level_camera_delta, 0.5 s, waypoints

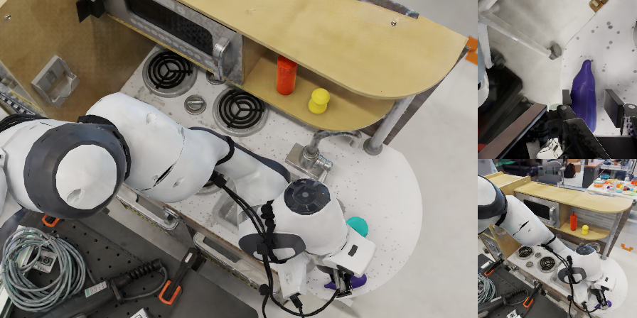R 213 1056 125, 30 92 -27, -14 32 94, 40. Camera 1078, 0 94 35, 100 0 0

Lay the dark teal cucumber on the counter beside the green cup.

R473436528501497501500
